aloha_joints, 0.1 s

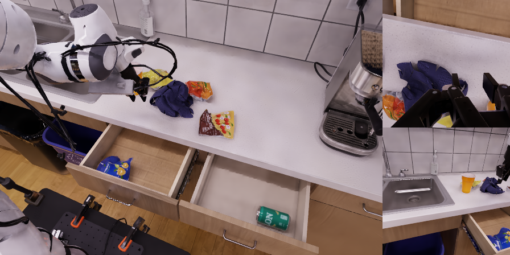R joints -16 -5 21 -140 -12 147 -1, 526 27 322, 22 -12 -97, -21 96 -17, 36. Camera 3 -385 942, 59 24 -77, 38 -92 0
[-0.274, -0.088, 0.363, -2.444, -0.209, 2.565, -0.014, 0.42]

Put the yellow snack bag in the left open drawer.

[-0.283, -0.051, 0.374, -2.444, -0.448, 2.686, 0.011, 0.41]
